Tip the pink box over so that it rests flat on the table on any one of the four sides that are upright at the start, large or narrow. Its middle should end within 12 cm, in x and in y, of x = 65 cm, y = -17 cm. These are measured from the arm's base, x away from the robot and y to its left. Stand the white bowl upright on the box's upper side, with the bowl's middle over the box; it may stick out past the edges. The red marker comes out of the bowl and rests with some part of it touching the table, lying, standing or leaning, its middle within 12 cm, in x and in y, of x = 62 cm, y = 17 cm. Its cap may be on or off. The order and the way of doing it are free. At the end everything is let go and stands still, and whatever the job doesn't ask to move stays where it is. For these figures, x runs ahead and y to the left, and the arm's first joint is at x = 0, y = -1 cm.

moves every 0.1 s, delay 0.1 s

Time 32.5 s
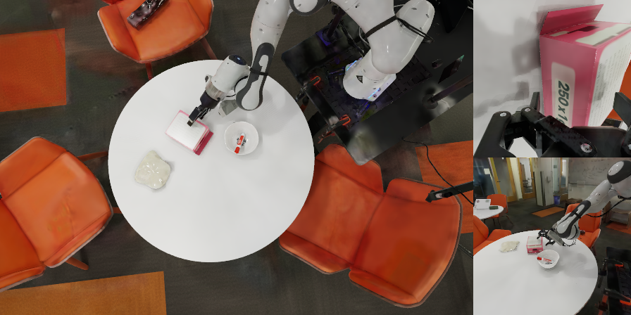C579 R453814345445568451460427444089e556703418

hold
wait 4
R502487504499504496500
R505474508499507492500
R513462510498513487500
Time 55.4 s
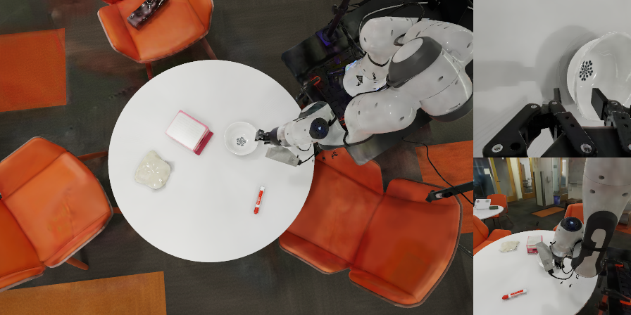C579 R524807324454588510414453519043e612662323

R489526499
R493518498
R497511496499499500460
R500506495499499499460
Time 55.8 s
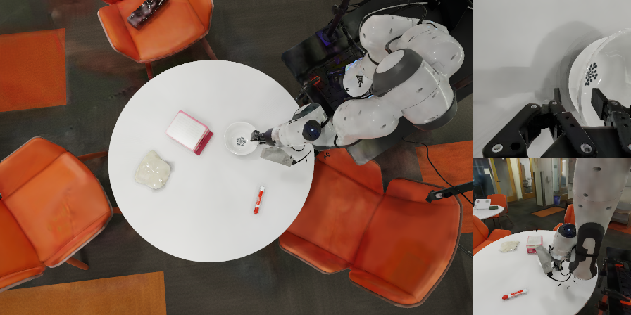C579 R520813326454588511414452519042e606668321

R502504495499499499460
R502503496499500499470
R503503497499500499479
R502503498499500499489
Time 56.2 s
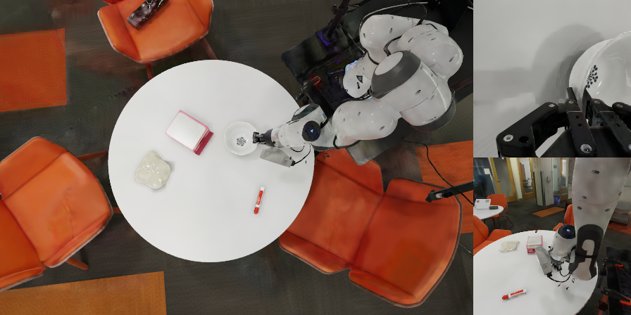C579 R520814325453588511414452519008e606669320

R502503499
R502503499
R502502500
R502502500
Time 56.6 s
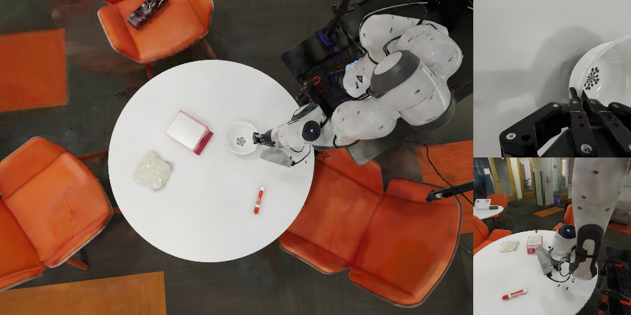C579 R520814325453588510414452519005e605668320

R503502500
R503502500
R503502500
R503492500
R502482500
R503472500
R503463500
R505466501
R508474502
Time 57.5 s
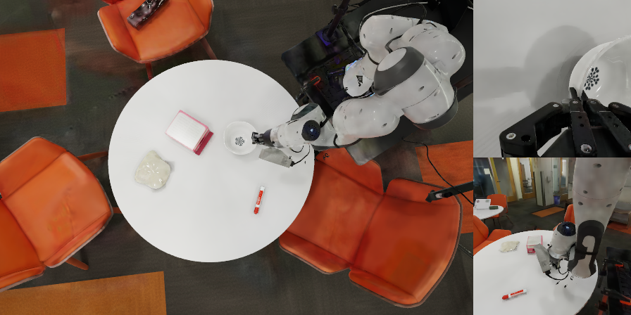C579 R518810324452587510415451520005e607666321

R510483504501499497496
R509488506502498498496
R507489507502498498496
R506489506
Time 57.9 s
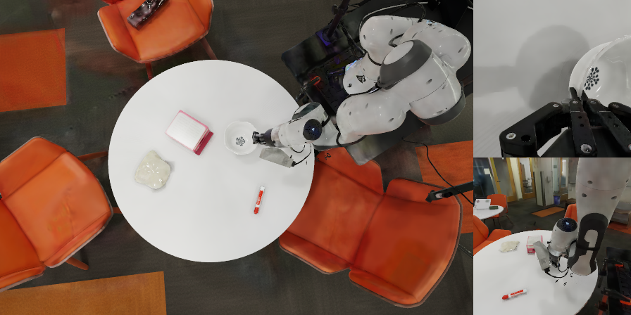C579 R519807323453588509415452520005e609663323

R505490504
R504492501
R503495500
R501498500
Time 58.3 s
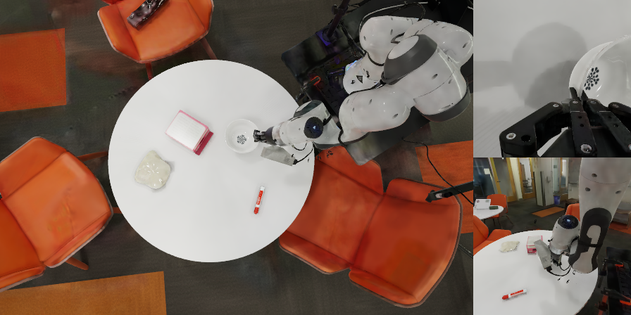C579 R520805325454588510414453518005e610661325

hold
R498501500
R497502500
R497502500
R497502500
R497502500
R497502500
R497502500
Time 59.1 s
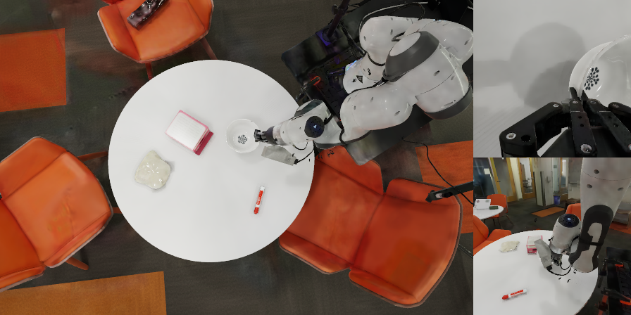C579 R521804325455589510413454518005e610660326

R498502500
R498502499
R498501499
R498501498
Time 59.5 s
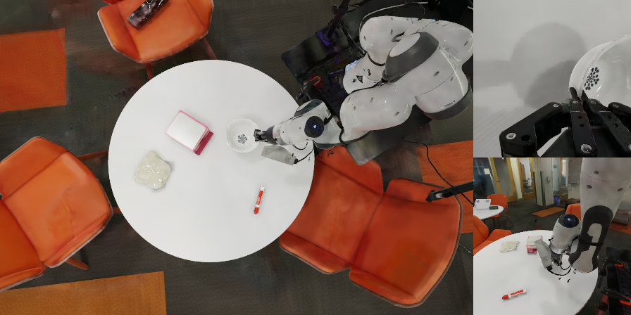C579 R521804325455589510413454519005e610660325

R498500498
R499500498
hold
hold
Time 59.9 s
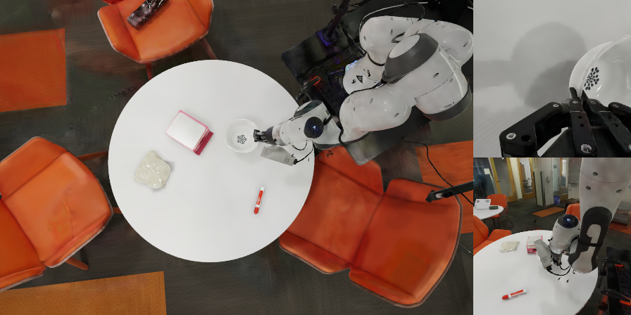C579 R520804325454588510414453518005e610660325

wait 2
R490491502
R479482504
R466475506
R460472508
R457471508
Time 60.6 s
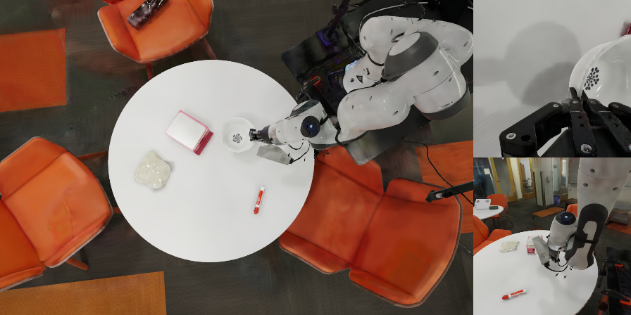C579 R514801325452587510415451518005e609660326

R471478506
R470481506
R468484506
R462485507
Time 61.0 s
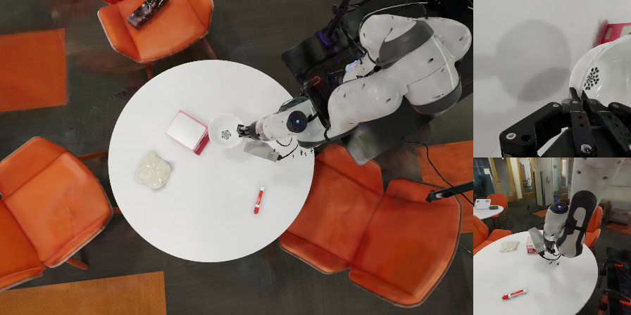C579 R503795328452587511415451519005e604658330

R456488507
R453492507
R452494507
R466497504
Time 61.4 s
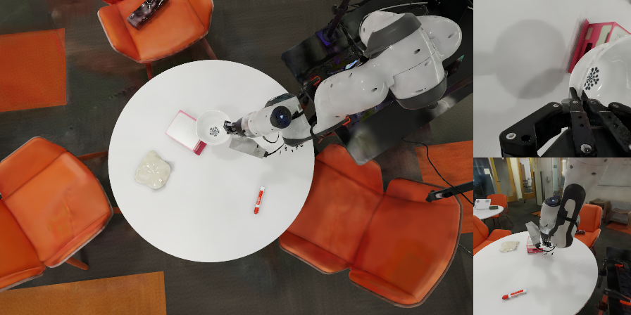C579 R490792330453588510415452519005e597658334

R465499504
R463502504
R457503505
R465503505
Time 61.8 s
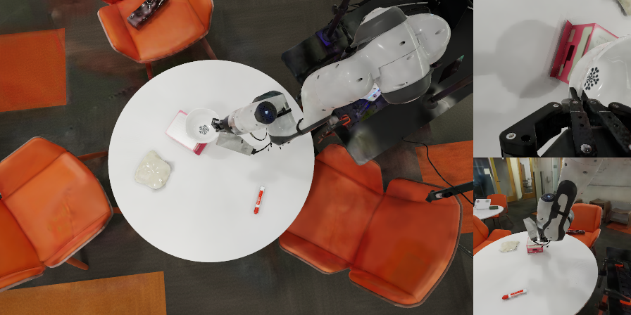C579 R479791332454588509414453520005e590659338

R465505507
R468506505
R469507504
R471507504
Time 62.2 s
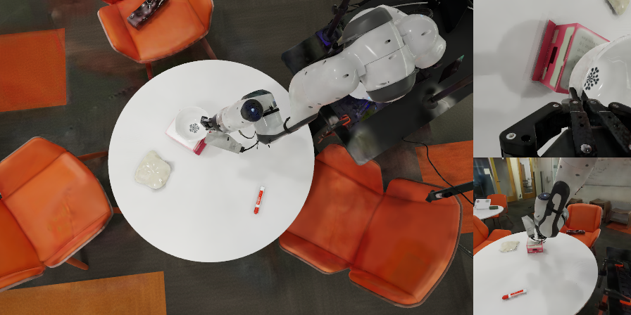C579 R470791334454588509414453520005e583663340

R475506504
R482505503
R488507502
R493509501
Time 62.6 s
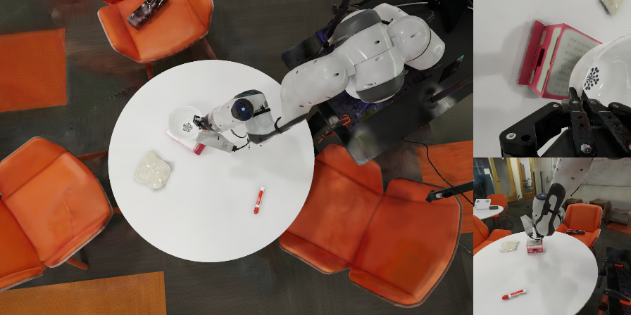C579 R463793335453588509414453520005e579666341

R495511501
R496512501
R495512502
R494512502
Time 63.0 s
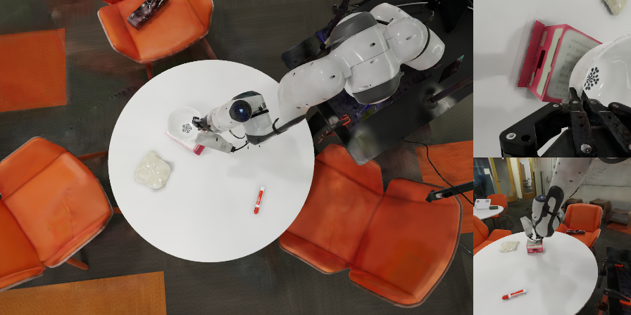C579 R462795335454588509414453519005e578668341

R494509502
R495506502
R496503501
R497503501
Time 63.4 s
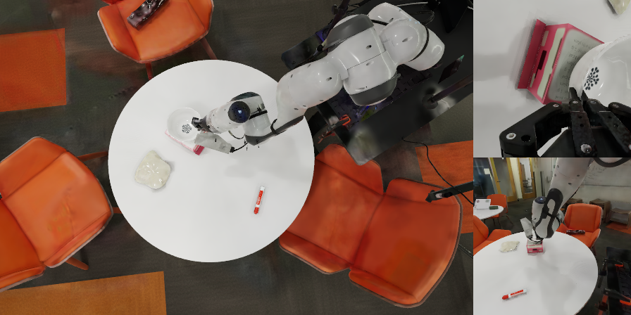C579 R462797335454588510414453519005e576669341

R497503501
R498503501
R498503502
R499503502
R499503501
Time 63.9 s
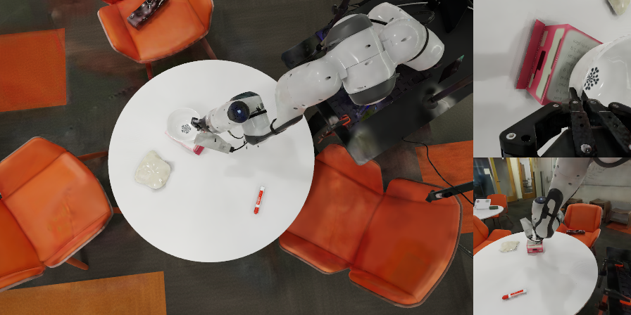C579 R461797335454588510414453518005e576670341

R500503501
R501502501
R501502501500501500538
R501502501500501500538
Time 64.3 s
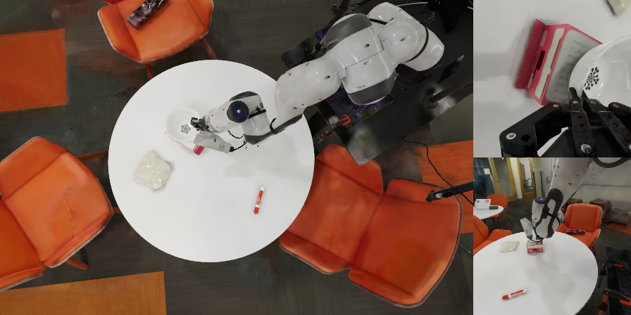C579 R461797335454588509413453518006e576670341

R501502501500501500536
R501500500500501500527
R500498499500501500518
R500496499500500500509
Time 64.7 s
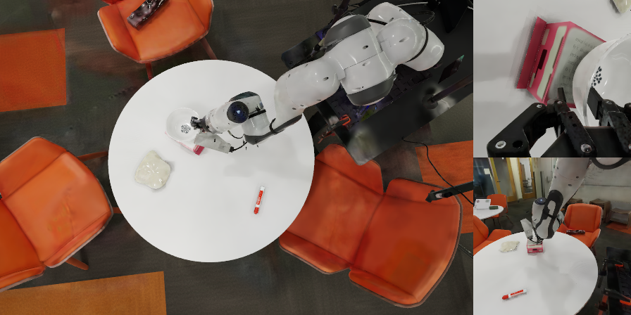C579 R461799335455588510413453518038e575670341

R500497499
R501498500
R502498500
R502498500
R502498500
R502498500
R502498500
R507489499
R511480498
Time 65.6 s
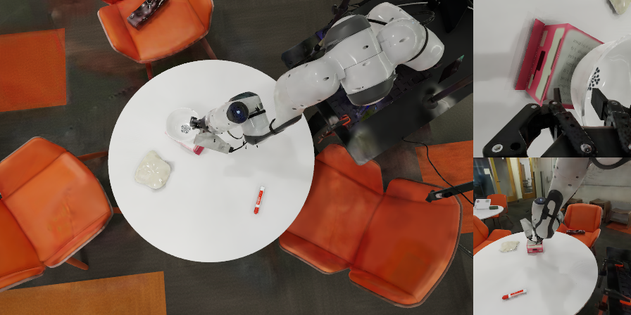C579 R460798335454588510414453518043e576670341

R519465497500500500540
R527455497499501499540
R529446498499501499540
R528442500499501498534
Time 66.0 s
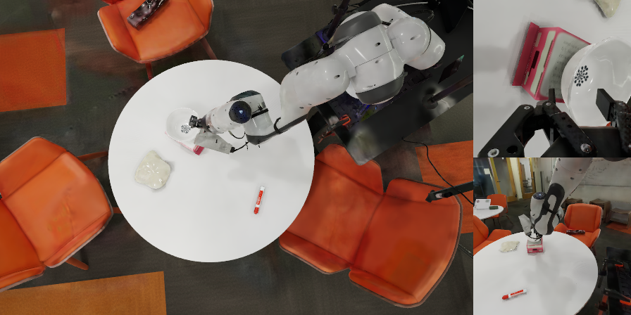C579 R462789333453587511414452518059e581665341

R525448501499501498525
R522456502498501498517
R518474503498500498508
R514488503
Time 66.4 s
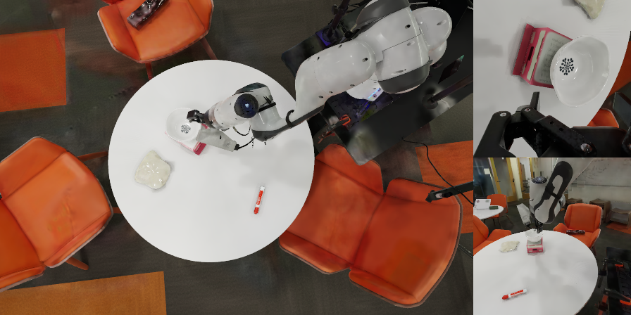C579 R466773333453588511414452518089e589655343

R511498503
R508502502
R506502501
R505501500
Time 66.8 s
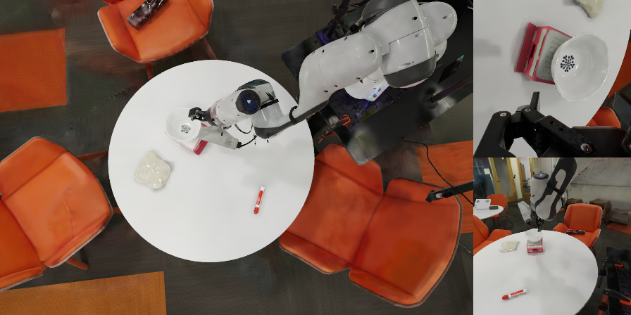C579 R468771333454588510414453519089e591652345

R504500499
R503499499
R502498499
R501498500
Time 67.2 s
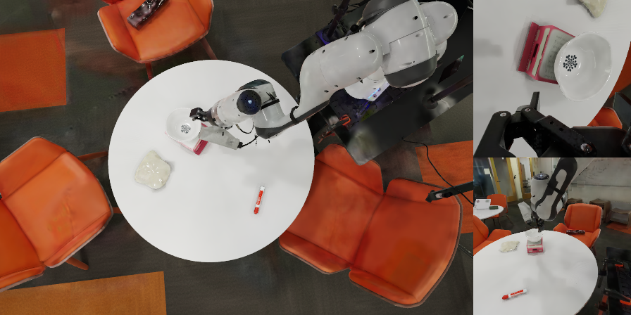C579 R469771333455589510413454519089e591652345

hold
hold
hold
hold
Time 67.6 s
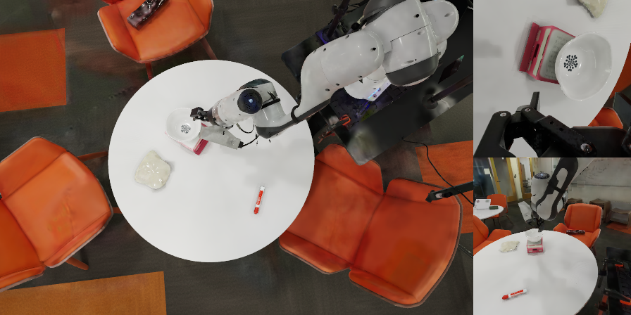C579 R469771333455589510413454519089e592651346

R498500500
hold
hold
hold
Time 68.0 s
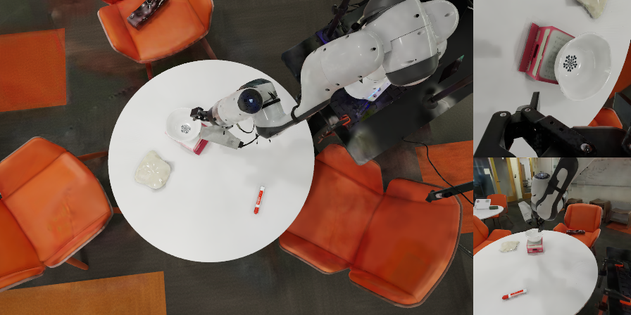C579 R469771333455589510413454519089e592651346

hold
hold
hold
hold
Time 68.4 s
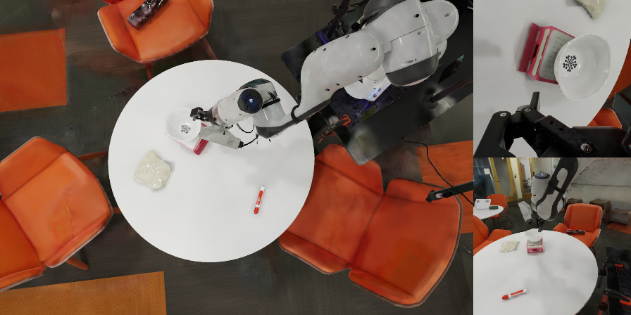C579 R469771333455589510413454519089e592651346

hold
hold
hold
hold
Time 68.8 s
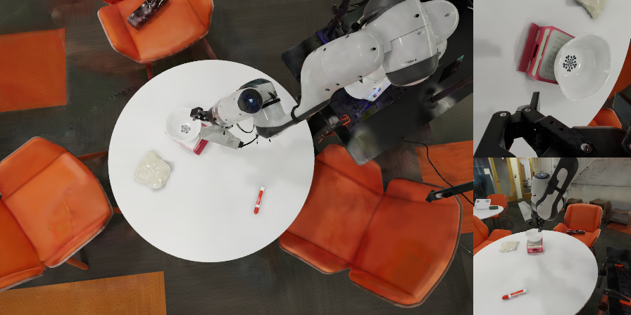C579 R469771333455589510413454518089e592651346

hold
hold
hold
hold
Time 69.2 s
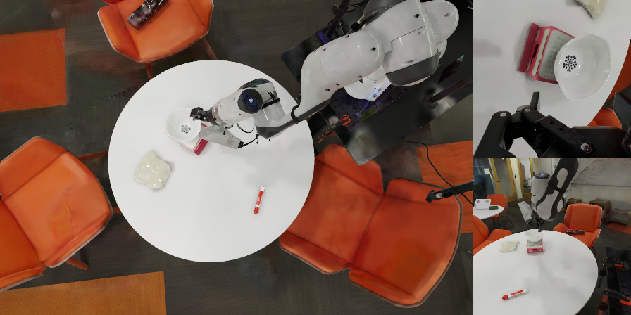C579 R469771333455589510413454518089e592651346

done
